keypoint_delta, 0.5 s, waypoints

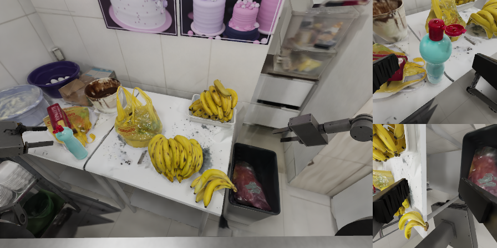R 446 676 523, -60 72 35, 71 68 -18, 65. L -593 592 461, 62 57 53, 65 -1 -76, 96. Base. Camera 807, 0 75 66, 100 0 0

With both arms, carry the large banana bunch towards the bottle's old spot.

R500500500503503499496497501 L486488488501499501500499501 B500500500
